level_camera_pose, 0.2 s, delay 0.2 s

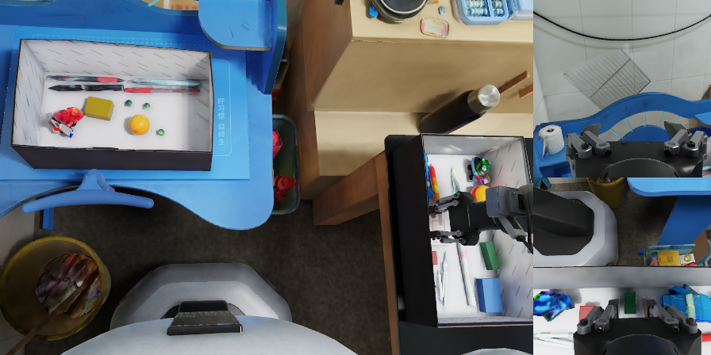R 402 811 94, -37 93 -1, -1 1 100, 32. L -334 579 249, 23 26 94, 97 0 -24, 90. Camera 906, 13 97 21, 99 -13 0
R601703273463593499499501600032 L416645312523526594597500476090

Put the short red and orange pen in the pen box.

R603688277463593498499501600026
